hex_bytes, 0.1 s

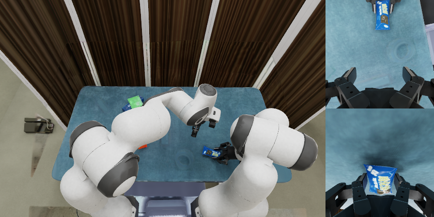R 331 1108 393, -60 77 21, -33 0 -94, 50. L 182 900 461, 0 100 0, -32 0 -95, 85. Camera 1133, 1 84 55, 100 -1 0

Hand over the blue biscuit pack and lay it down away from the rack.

8008008008008008005E9800800800800800800016
